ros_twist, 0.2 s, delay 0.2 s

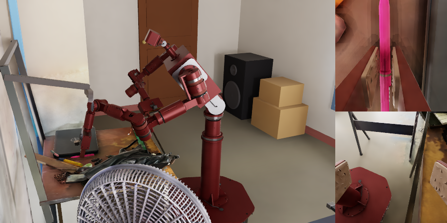R 358 65 113, -40 73 -56, 89 44 -6, 74. L 787 327 25, 25 4 -97, 15 -99 0, 10. Base. Head 0 63. Camera 482 2013 876, -9 -94 -34, -100 9 0

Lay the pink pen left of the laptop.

right_twist: {linear: {x: 0.000, y: 0.000, z: 0.000}, angular: {x: 0.00, y: 0.00, z: 0.00}}
right_gripper: {position: 0.074}
left_twist: {linear: {x: 0.000, y: 0.000, z: -0.007}, angular: {x: 0.00, y: 0.00, z: 0.00}}
left_gripper: {position: 0.000}
cmd_vel: {linear: {x: 0.000, y: 0.000}, angular: {z: 0.00}}
head: {pan: 0.00, tilt: 0.00}
